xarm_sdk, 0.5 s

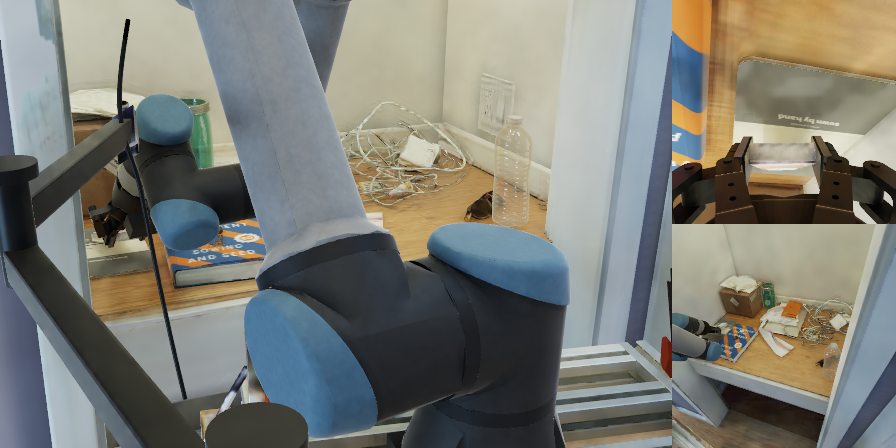R 654 282 50, 62 20 -76, -30 95 0, 41. Camera -536 307 501, 89 -28 -36, -29 -96 0
arm.set_servo_cartesian([653.8, 282.0, 49.9, 179.9, 40.6, -162.6])
arm.set_gripper_position(413)

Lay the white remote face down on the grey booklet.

arm.set_servo_cartesian([647.7, 281.0, 28.1, 180.1, 17.2, -162.6])
arm.set_gripper_position(8)
